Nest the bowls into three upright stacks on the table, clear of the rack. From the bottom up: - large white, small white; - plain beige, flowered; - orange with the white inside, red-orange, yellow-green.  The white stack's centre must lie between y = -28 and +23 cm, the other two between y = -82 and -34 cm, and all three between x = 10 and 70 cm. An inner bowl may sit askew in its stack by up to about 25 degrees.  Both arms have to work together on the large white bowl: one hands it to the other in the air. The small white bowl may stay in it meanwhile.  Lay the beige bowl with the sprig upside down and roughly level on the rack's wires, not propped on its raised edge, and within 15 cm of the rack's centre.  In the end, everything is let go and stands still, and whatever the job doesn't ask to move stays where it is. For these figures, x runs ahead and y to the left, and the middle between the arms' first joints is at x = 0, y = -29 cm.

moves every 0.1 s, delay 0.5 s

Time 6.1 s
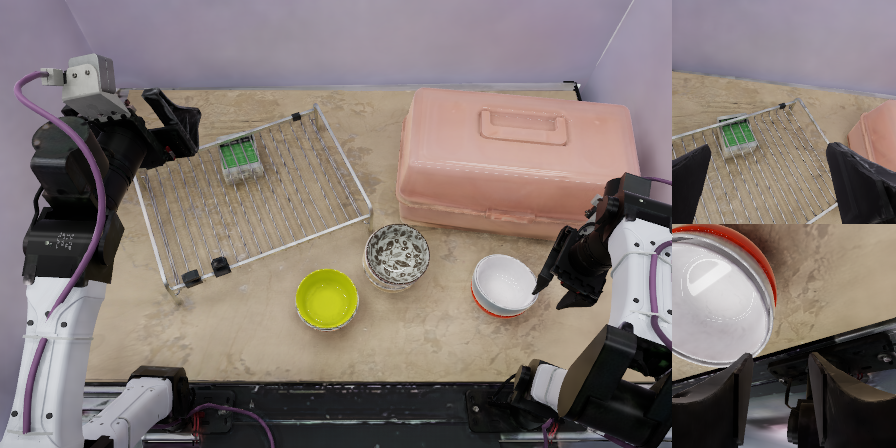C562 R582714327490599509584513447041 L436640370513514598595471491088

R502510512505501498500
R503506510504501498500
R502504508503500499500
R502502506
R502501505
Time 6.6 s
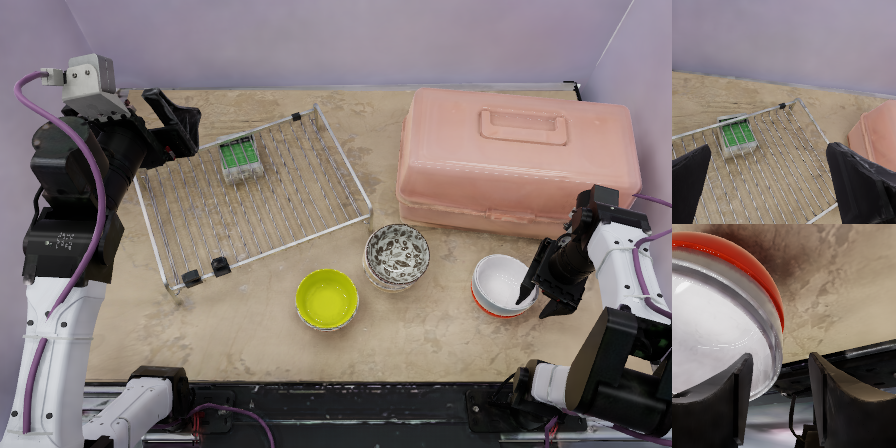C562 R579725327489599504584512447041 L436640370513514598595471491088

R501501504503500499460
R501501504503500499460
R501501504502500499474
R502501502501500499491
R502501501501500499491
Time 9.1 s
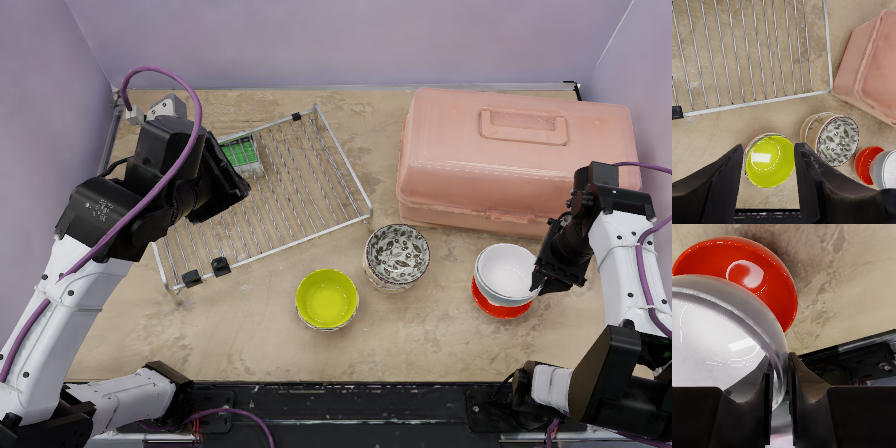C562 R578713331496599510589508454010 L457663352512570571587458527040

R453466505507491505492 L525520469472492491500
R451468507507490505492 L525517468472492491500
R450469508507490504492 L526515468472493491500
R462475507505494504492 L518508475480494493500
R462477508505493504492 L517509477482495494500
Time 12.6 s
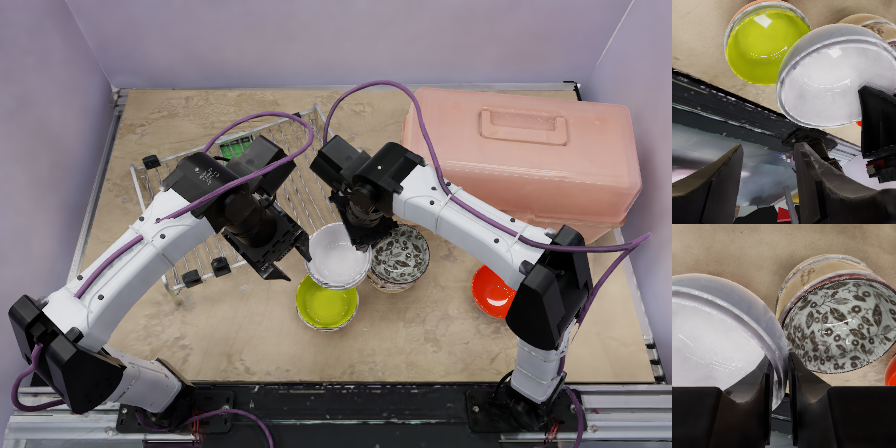C562 R505704347491596528592497539010 L478689333520597511571478567040

R499496498
R500496498
R500496499
R501496500
R501497500
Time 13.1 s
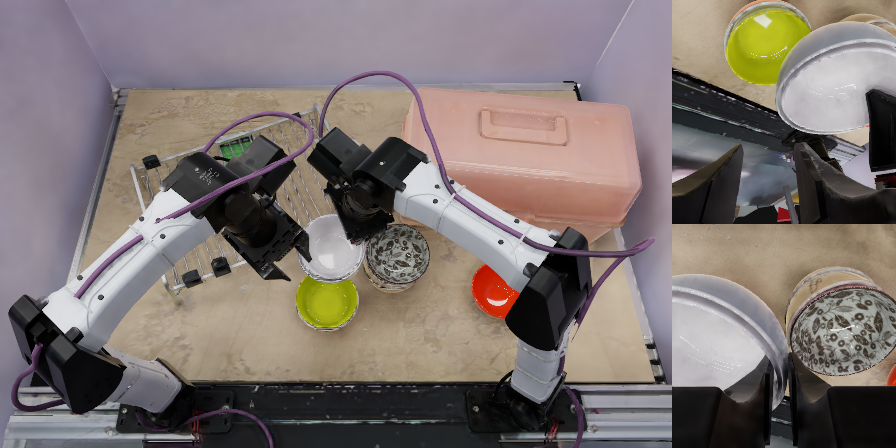C562 R501699349486594531592500540010 L478689333520597511571478567040

R502497500
R502498500
R502498500
R502498500
R502498500
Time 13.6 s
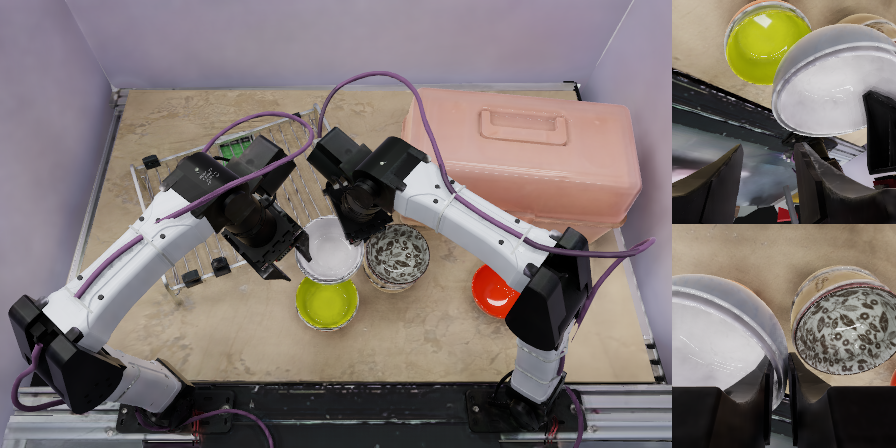C562 R501699348485594530591502541010 L478689333520597511571478567040

R501498500
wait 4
L506510505501500497500
L510519508502500495500
L510522509502500494500
L510524508502500495500
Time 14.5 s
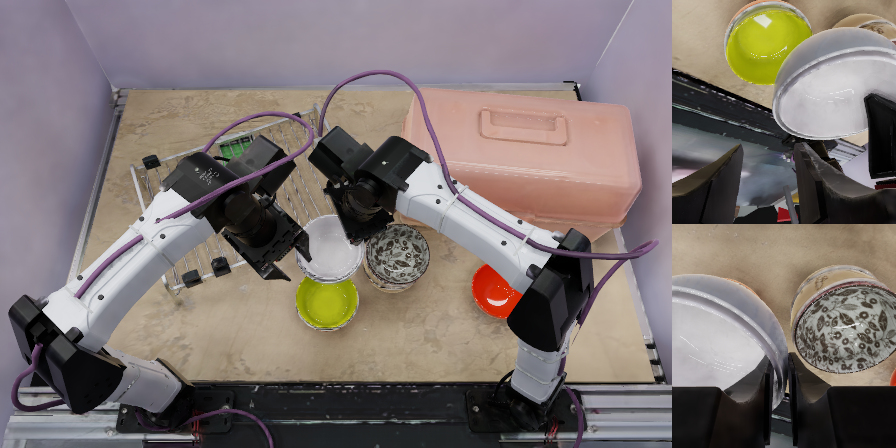C562 R501698348484594530591502541010 L478689333520597511571478567040

L510520509502500496500
L509519508502500497500
L508518506
L506515505
L505515503
L504515503
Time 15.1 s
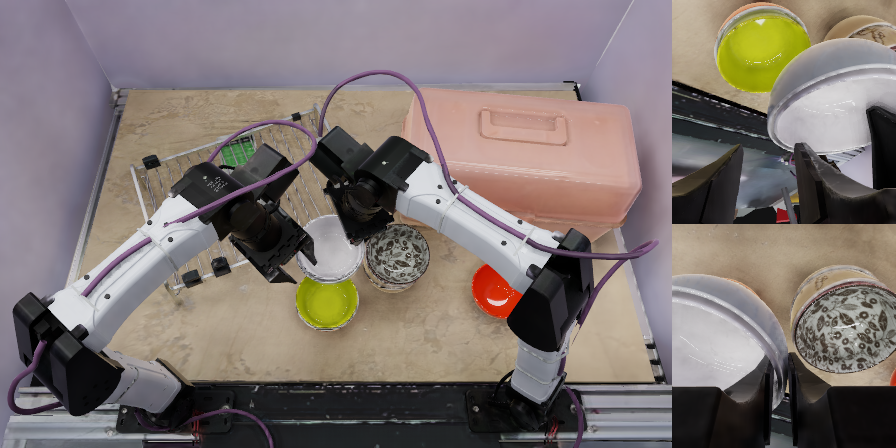C562 R501698348484594530591502541010 L480694334523597512570475567040

L504518502
L503516501
L503515501
L503516501
L502515501
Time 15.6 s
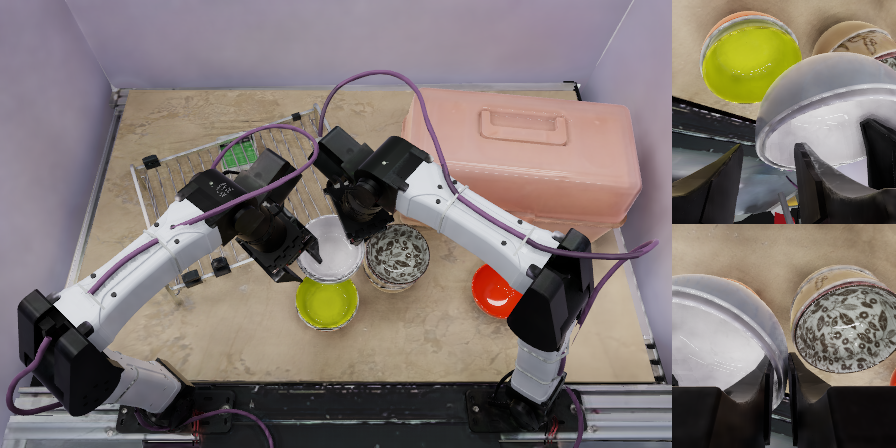C562 R501698348484594530591502541010 L482698336525596514570472566040

L502514500
L502512500
L501512500
L501513499497500501460
L501512499497500501460
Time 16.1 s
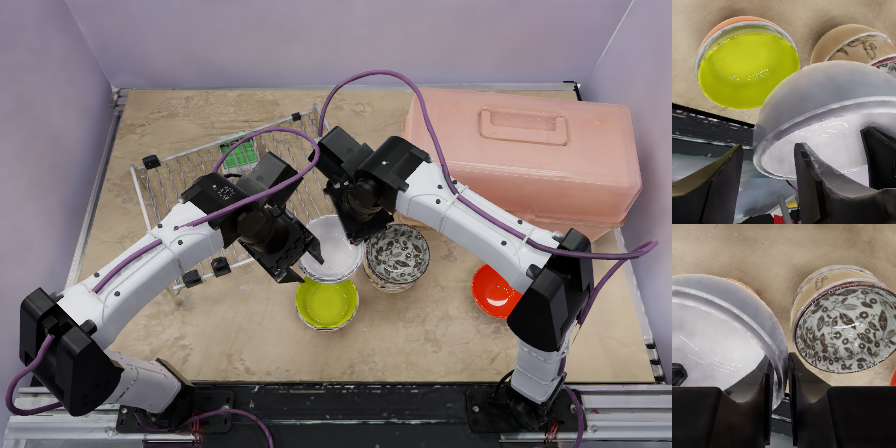C562 R501698348484594530591502541010 L482700336526595515569471566040

L501511499498499501474
R498500499500501501490 L502505502500499500492
R496500499500500501490 L501505502500499500492
R496500499500500502490 L500504502500499501492
R495500498 L499504501
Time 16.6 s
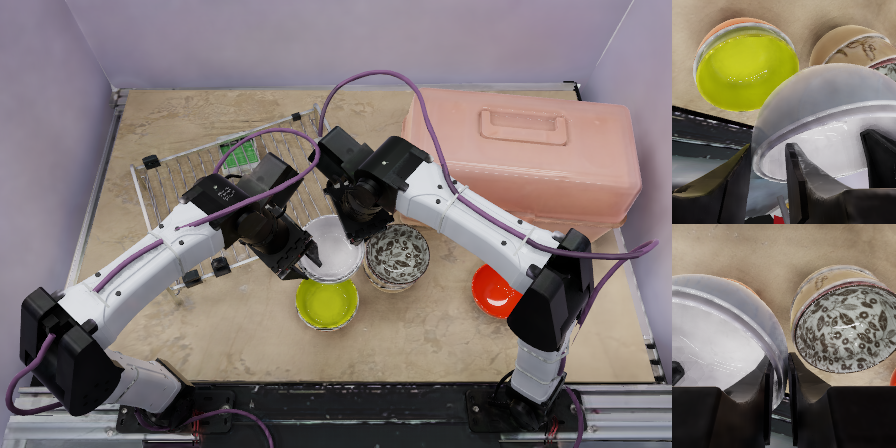C562 R501698348485594530591502541011 L482701336526596514570471566017

R495500498 L499503501
R495500498 L499503501
R495500498 L498503501
R495500498 L499503501
R495500498 L499502501
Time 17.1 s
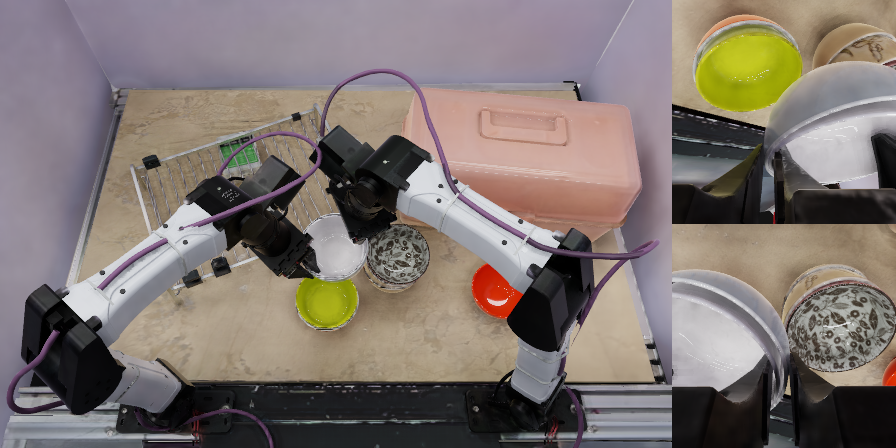C562 R503698349487594531592499540012 L483702336527595513569471566009

R495499499 L499501501
R495498499
R495498499
R495498499
R495498499
R496498499
R496498499
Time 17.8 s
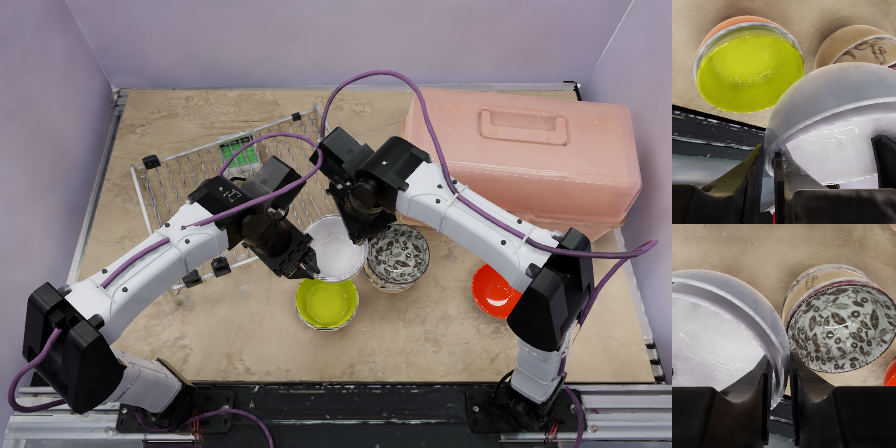C562 R503699349487594531592499540012 L483703336526596513569472567009

R496498499500500502524
R496497499499500502524
R497498499499500501521
R512505502500500493500 L506489499501502494492
R523516506500502486500 L510481499503503491492
R525519506499502485500 L510481499503503491492
R524519505499502485500 L510482500503503491492
R523504499499501486500 L508484501503503492492
R521487494499501489500 L507489502502502495492
R520468489500501493500 L505494503502501497492
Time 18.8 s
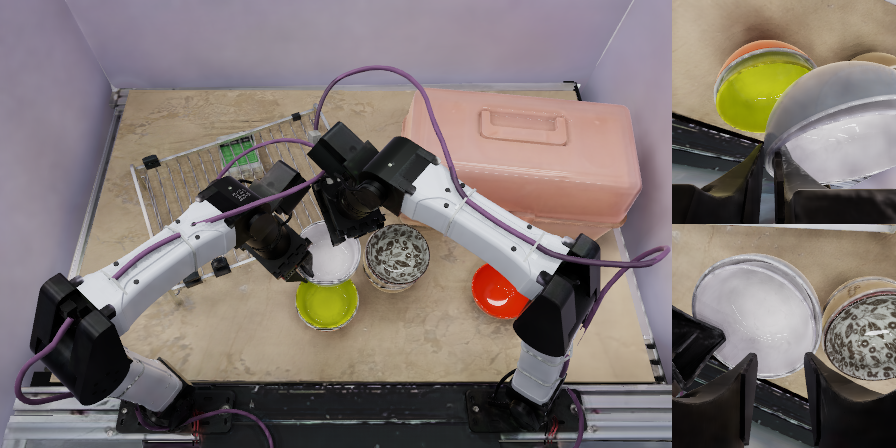C562 R495693347472591530590514542034 L480708337517598511569480569009

R519456486501501496500 L503496504
R518465487500501496500 L502497504
R530483484498502493500 L491497499501502500492
R539499482496504490500 L480498494499504501492
R540505483496504490500 L476499491499505502492
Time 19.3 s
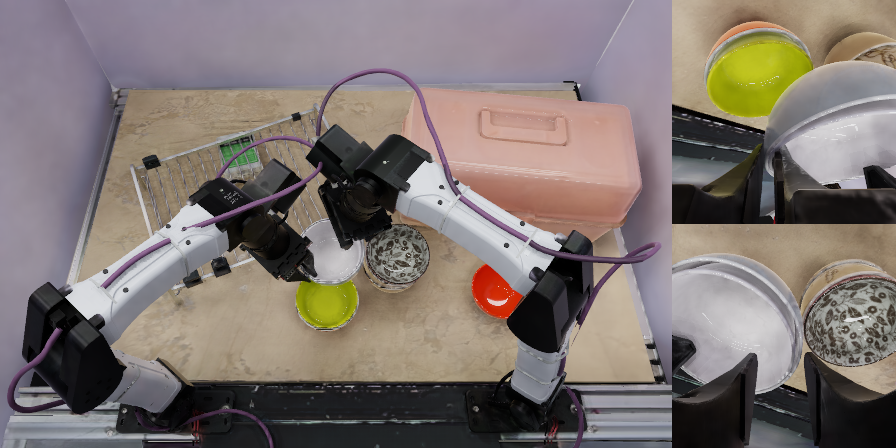C562 R500694346482594529591505541034 L482704335524596512569474568009

R540505484498504492500 L465503485497507503492
R537505489500504494500 L456508478494509506492
R536508490500504494500 L450514472492510507492
R534510492500504494500 L447519467489512509492
R532512493501503495500 L447521464488514509492
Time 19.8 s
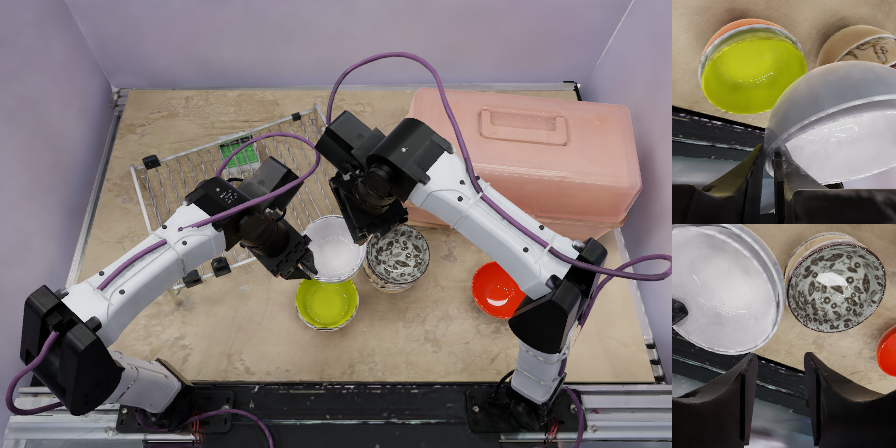C562 R507686342487595527591500540034 L481702336527595514570471565009

R530513494501503495500 L450521463488515508492
R530513494502502496500 L452524461487516508492
R529513495502502496500 L452526459486517508492
R529514496502502496500 L456527459485518508492
R530517495502502496500 L459533458483520508492
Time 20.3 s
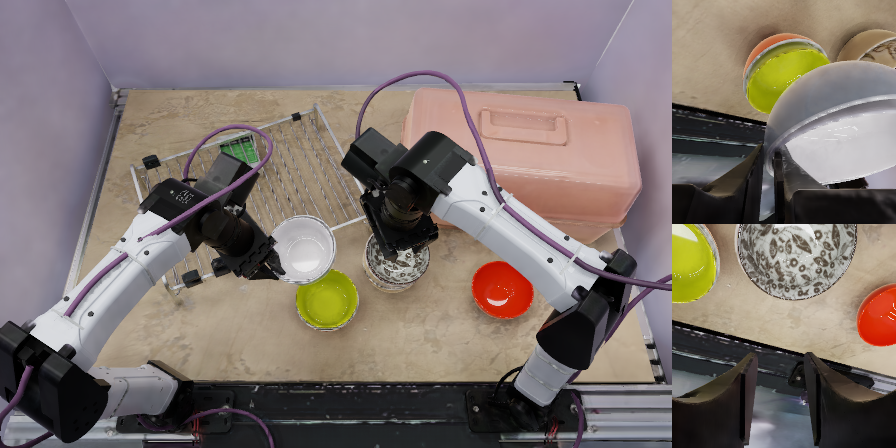C562 R520691337498597523593494536034 L467699334526595514576470558009

R532519495502502495500 L463538458482521508492
R529518495502501495500 L469537459482519508492
R530519495502501495500 L476541462483517508492
R532521495502501495500 L481544467484515508492
R529519496502501495500 L485542471485512508492
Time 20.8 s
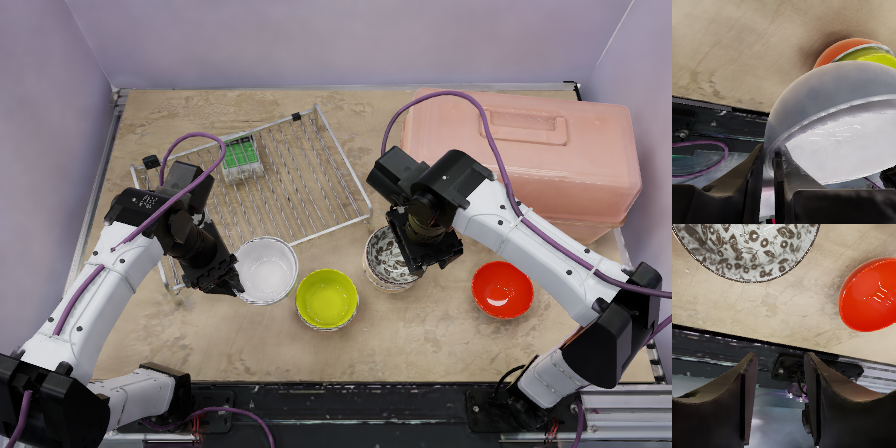C562 R531697333505598520594489533034 L451704328521597508586478547009

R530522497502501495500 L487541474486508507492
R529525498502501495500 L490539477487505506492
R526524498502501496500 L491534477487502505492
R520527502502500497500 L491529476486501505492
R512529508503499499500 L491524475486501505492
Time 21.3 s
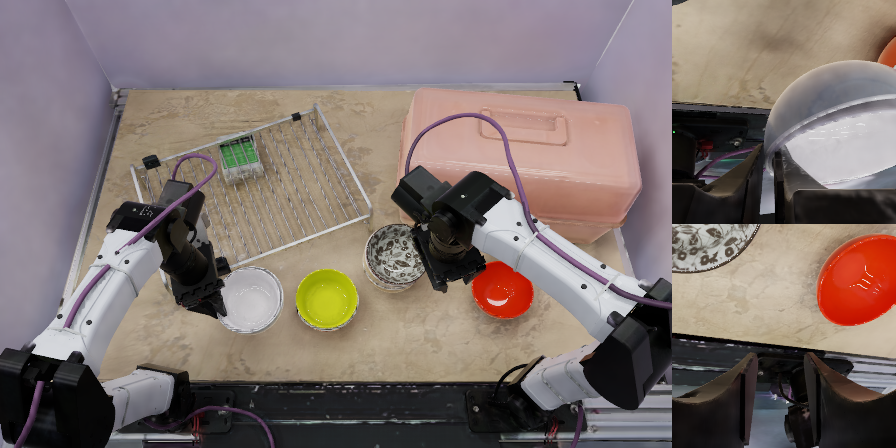C562 R542706329512598518594483531034 L444715322516599499594485529009

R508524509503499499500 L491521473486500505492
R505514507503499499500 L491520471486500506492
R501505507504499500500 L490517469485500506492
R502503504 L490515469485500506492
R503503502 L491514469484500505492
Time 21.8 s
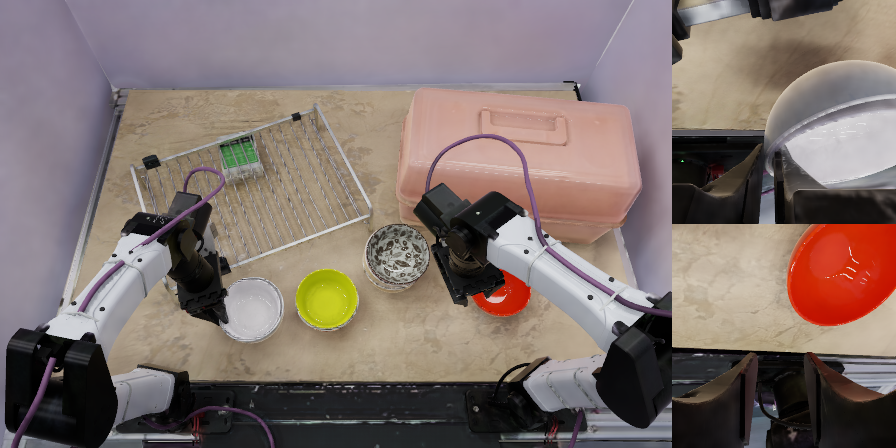C562 R552715327517597516593479529034 L443724323514599498596486525009

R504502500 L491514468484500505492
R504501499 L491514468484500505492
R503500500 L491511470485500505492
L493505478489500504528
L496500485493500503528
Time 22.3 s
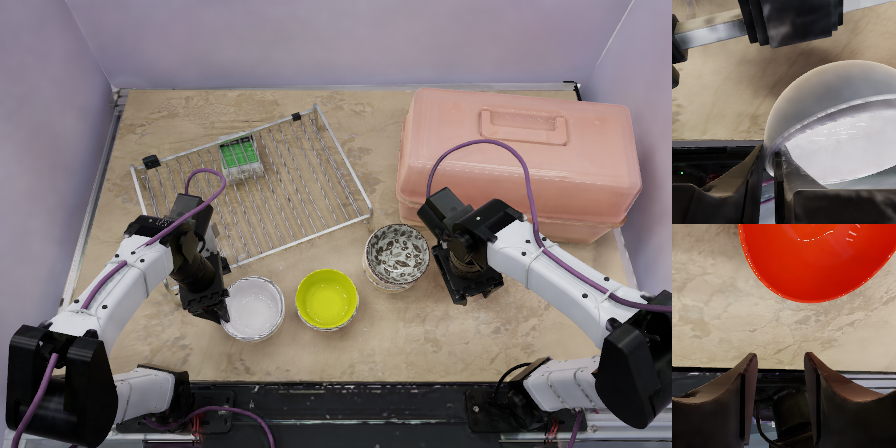C562 R552720329515597518593480530034 L443726324514599500596486524009

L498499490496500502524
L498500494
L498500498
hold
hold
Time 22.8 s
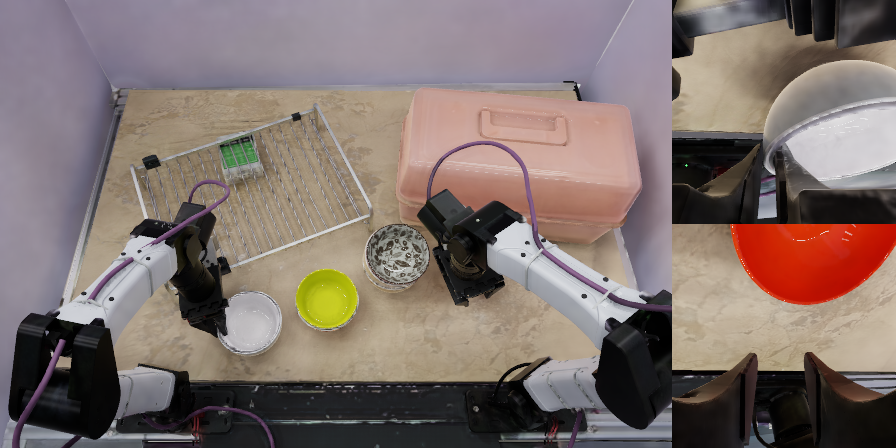C562 R553720329517597519593478530034 L441729318511599490596492525022

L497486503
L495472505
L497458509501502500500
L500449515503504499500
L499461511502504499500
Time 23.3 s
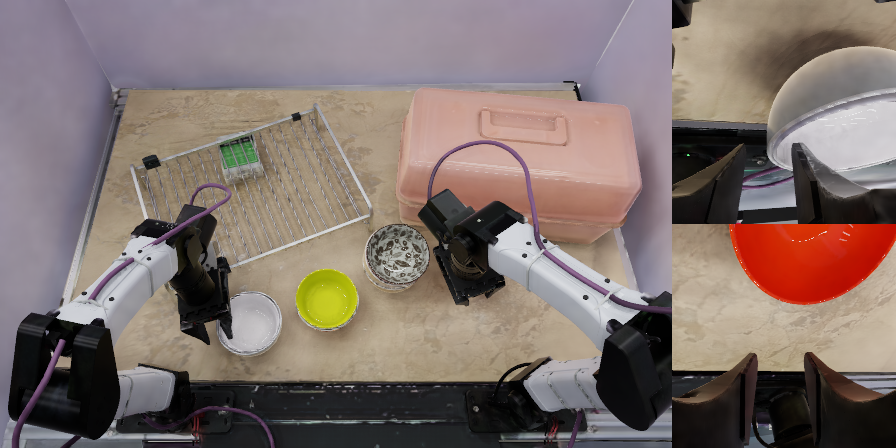C562 R553720329517597519593478529034 L441729316510598486597493525036

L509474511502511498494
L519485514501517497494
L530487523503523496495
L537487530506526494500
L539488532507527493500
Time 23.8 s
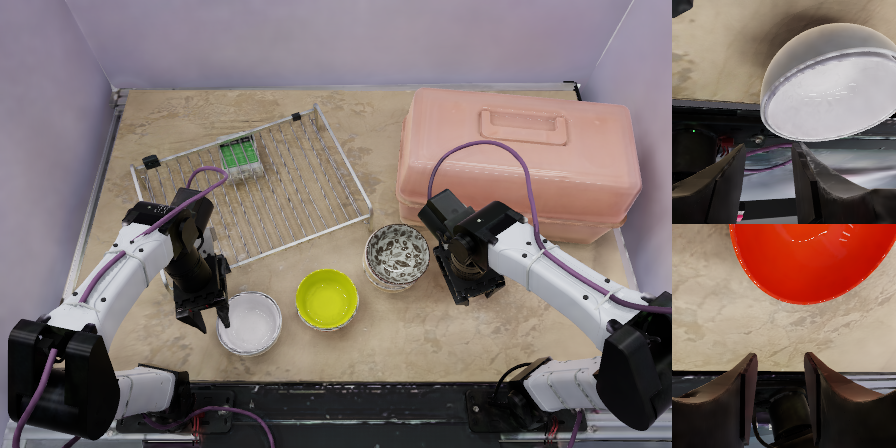C562 R553720329517597519593478529034 L442718319511599488597492523036

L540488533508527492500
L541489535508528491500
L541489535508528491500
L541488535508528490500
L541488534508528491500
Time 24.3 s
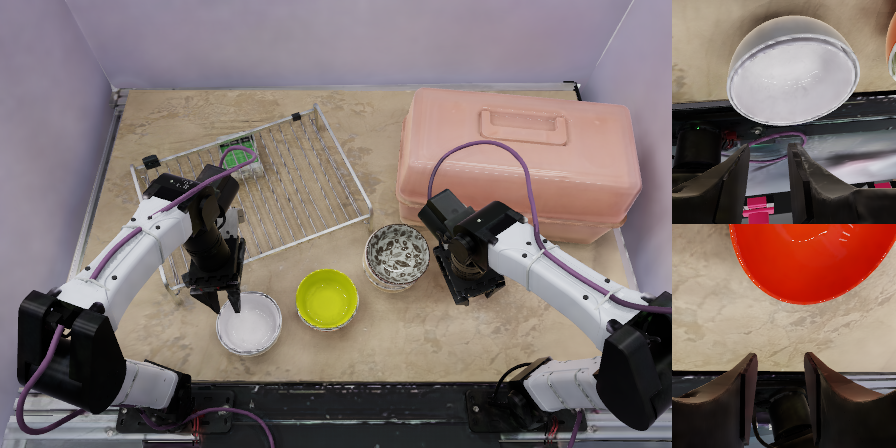C562 R553720329517597519593478529034 L449712324510599486600490501030

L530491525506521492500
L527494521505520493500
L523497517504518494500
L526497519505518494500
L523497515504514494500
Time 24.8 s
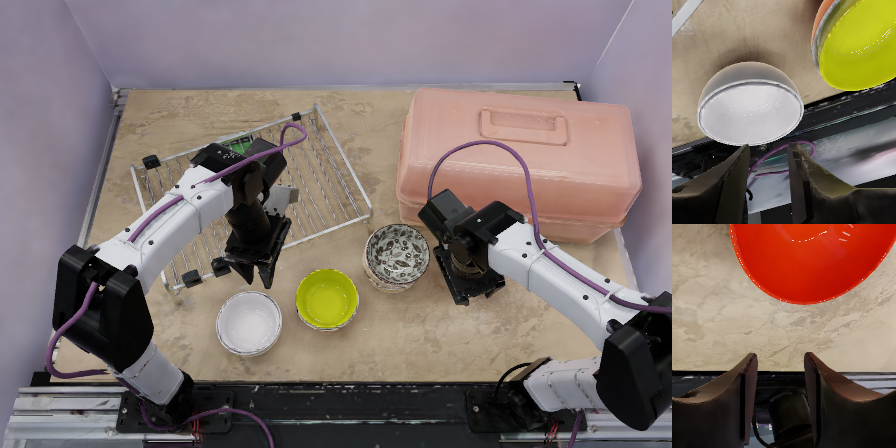C562 R553720329517597519593478529034 L464709335513599489593484468030

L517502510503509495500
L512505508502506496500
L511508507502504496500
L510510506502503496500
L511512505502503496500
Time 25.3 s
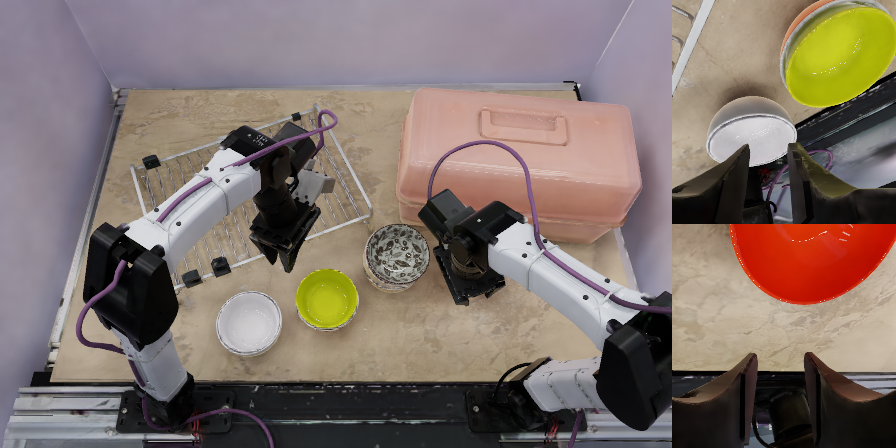C562 R553720329517597519593478529034 L472708341515598490583482448030

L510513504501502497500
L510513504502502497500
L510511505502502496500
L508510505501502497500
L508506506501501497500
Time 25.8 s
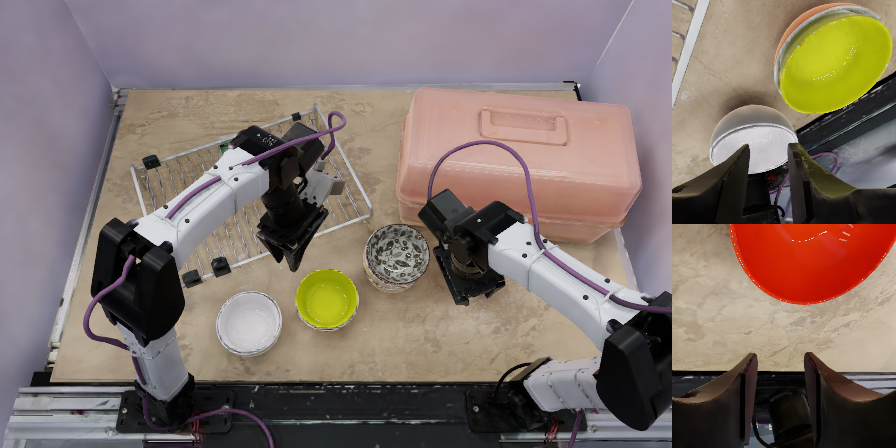C562 R553720329517597519593478529034 L474710341515598490580481443030

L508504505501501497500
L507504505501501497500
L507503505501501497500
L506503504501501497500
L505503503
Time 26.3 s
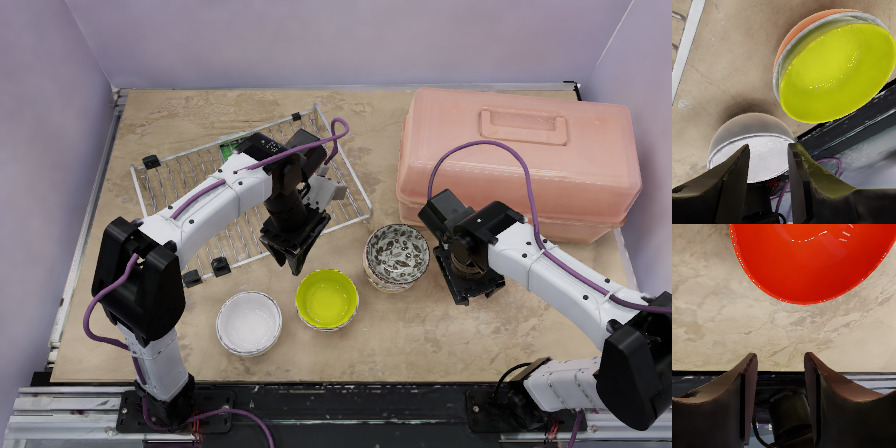C562 R553720329517597519593478529034 L475713341516598490580481443030

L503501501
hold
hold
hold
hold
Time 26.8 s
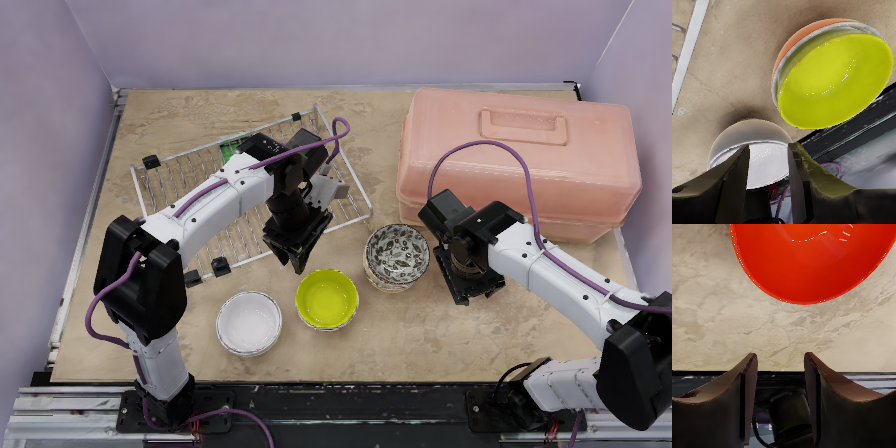C562 R553720329517597519593478529034 L476713342517598490579480442030

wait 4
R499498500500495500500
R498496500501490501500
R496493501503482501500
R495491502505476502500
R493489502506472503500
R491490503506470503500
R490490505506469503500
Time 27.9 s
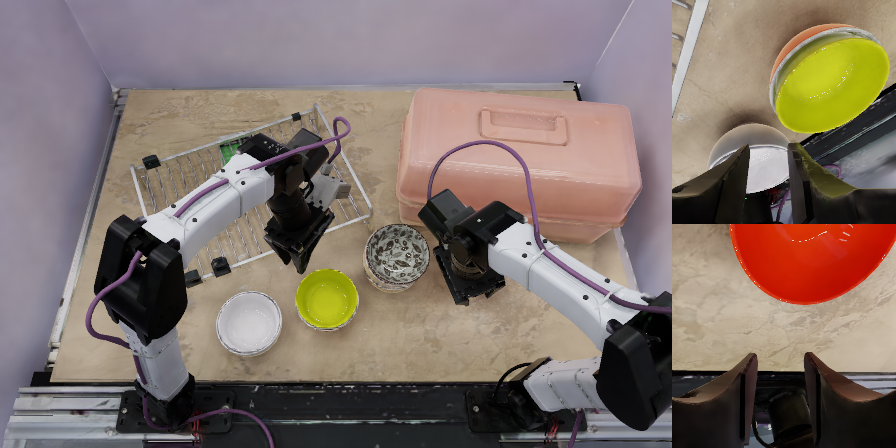C562 R553720329517597519593478531034 L477714342519598491579479442030

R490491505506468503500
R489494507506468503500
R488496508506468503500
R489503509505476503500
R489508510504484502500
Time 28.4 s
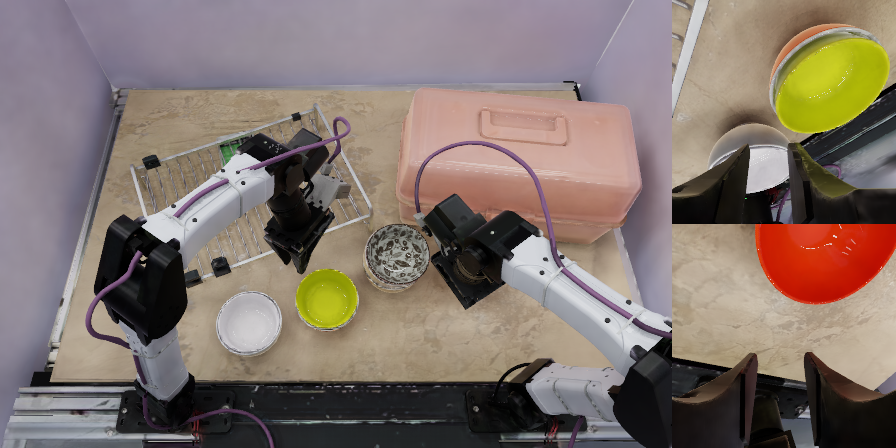C562 R553716329509596527582478552034 L477714342519598491579479442030

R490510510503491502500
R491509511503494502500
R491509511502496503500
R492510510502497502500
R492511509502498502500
